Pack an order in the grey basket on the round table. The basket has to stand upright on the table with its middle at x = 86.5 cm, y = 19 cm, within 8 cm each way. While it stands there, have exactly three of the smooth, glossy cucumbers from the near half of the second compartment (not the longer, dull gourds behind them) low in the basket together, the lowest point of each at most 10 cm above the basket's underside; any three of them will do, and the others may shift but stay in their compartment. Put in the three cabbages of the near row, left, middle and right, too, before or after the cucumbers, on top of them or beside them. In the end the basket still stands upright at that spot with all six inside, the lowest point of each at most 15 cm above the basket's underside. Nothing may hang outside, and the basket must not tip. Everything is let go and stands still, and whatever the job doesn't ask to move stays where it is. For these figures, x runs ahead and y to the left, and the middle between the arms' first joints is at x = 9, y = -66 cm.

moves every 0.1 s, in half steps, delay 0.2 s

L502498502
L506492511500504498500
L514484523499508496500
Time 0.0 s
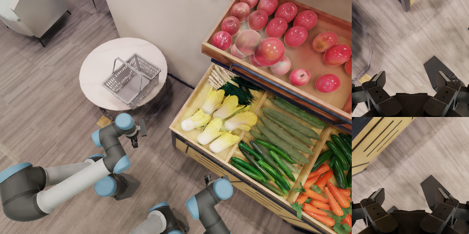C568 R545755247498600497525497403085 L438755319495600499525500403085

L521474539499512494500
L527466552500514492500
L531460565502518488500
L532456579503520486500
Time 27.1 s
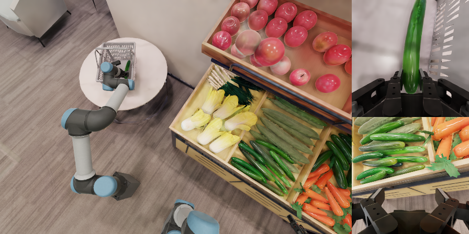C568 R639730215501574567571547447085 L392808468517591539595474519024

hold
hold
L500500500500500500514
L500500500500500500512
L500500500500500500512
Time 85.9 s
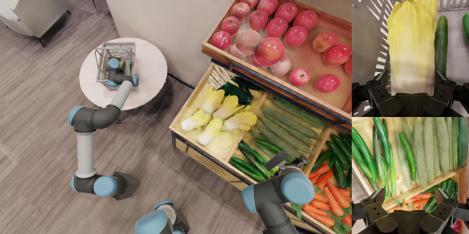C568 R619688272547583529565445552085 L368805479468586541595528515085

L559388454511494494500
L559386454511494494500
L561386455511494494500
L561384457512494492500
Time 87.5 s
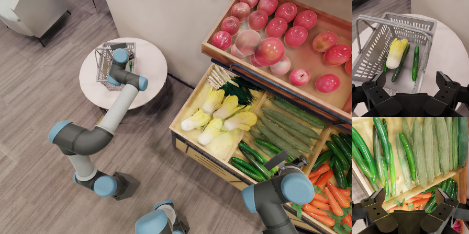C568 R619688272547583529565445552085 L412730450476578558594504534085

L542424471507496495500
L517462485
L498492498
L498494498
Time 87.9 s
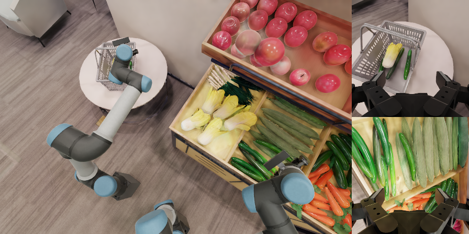C568 R619688272547583529565445552085 L420717445476576561593500537085

L498494498
L498496498
hold
hold
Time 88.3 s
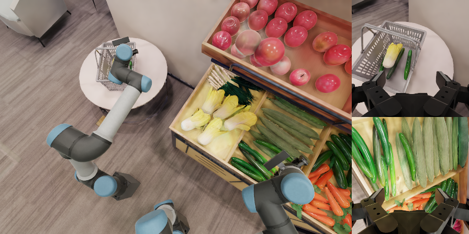C568 R619688272547583529565445552085 L420716445476576561593500537085

L520500493500504500500
L574506475496514499500
L650516447492530499500
L723526407486546499500
L774534364484560501500
L686524399487542502500
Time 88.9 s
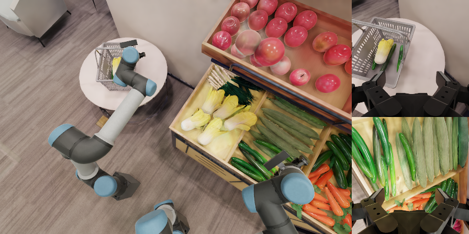C568 R619688272547583529565445552085 L443718436486578561598500522085

L696528368487546502500
L723536320483556503500
L695530339485550503500
L677530317485550505500
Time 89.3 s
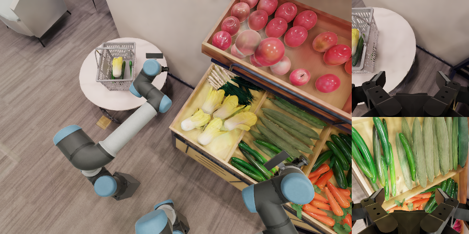C568 R619688272547583529565445552085 L485724410505584555599502488085

L680536275485558505500
L657532302487550504500
L625530300487548506500
L613530277484552507500
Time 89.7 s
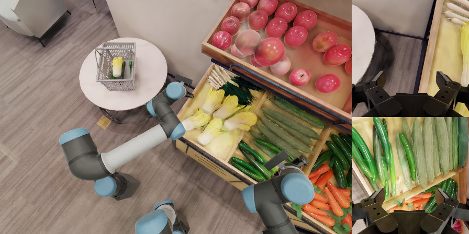C568 R619688272547583529565445552085 L517729373519589542589502455085

L596526304487546506500
L565524329489540506500
L549524334491538506500
L552526308490542508500
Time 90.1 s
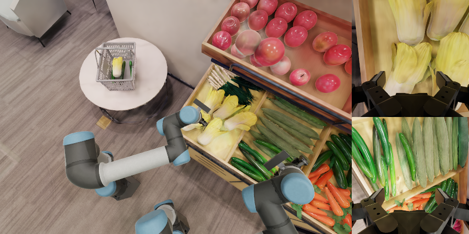C568 R619688272547583529565445552085 L533733342525592530575501434085

L526516381495526505500
L510510449498510502500
L500506488
L498504498
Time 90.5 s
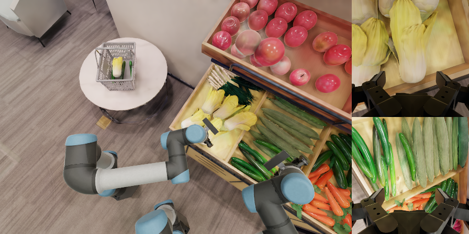C568 R619688272547583529565445552085 L540736317527594521561500421085

L498504498
L500504498
L500504498
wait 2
L509530506
L527594517
L538652525
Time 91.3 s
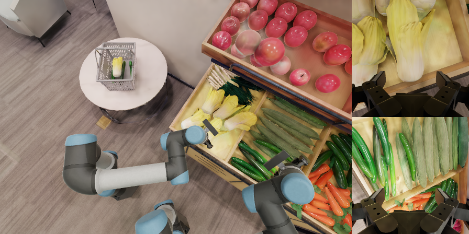C568 R619688272547583529565445552085 L540737317528594521561500421085

L530642524
L514578513
L503522505
L500504502
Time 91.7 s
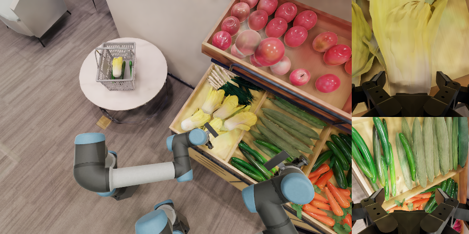C568 R619688272547583529565445552085 L545759320528594521561500421085

L500504502
hold
hold
hold
hold
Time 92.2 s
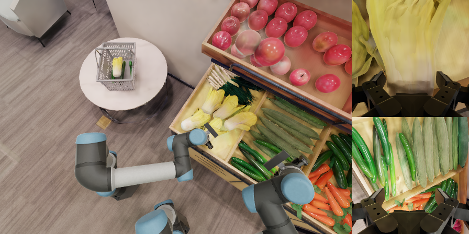C568 R619688272547583529565445552085 L545760320528594521561500421085

L500500500500502502460
L500500500500502502460
L500498500500502500460
L500498500500500498460
L498484502500500500460
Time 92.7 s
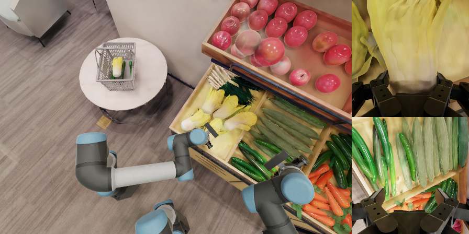C568 R619688272547583529565445552085 L545759320527594521560500420066

L502474502500500500460
L500428502500500500460
L500394498
L496366499
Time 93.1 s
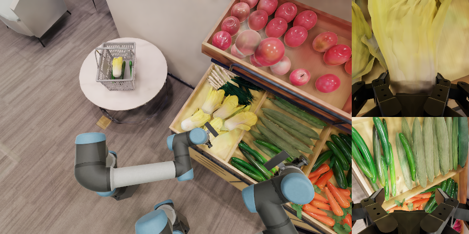C568 R619688272547583529565445552085 L545755320526594520560500420065

L494366501499500496490
L486366508
L480366510497500495490
L468370520
